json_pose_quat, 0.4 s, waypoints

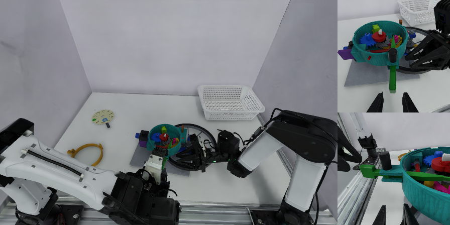R 178 -39 123, -6 99 -12, 99 5 -11, 23. L 100 33 169, 86 -24 -44, -28 -96 -1, 20. Camera -174 11 666, 75 0 -66, 2 -100 2
{"right": {"position": [0.178, -0.039, 0.123], "rotation": [0.507, -0.542, -0.517, -0.427], "gripper": 0.023}, "left": {"position": [0.100, 0.033, 0.169], "rotation": [0.069, 0.841, -0.123, 0.523], "gripper": 0.020}}

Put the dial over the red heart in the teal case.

{"right": {"position": [0.174, -0.040, 0.168], "rotation": [0.519, -0.469, -0.529, -0.481], "gripper": 0.022}, "left": {"rotation": [0.072, 0.841, -0.124, 0.522], "gripper": 0.019}}
